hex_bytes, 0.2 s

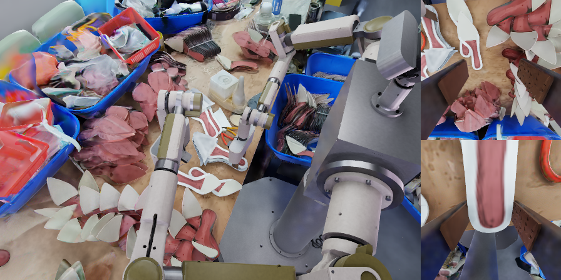R 118 1040 635, -1 100 1, 50 0 87, 54. L -109 794 464, 0 100 0, -45 0 -89, 69. Camera 1073, 0 81 58, 100 0 0

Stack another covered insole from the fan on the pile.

802804820800800800B23800800800800800800322
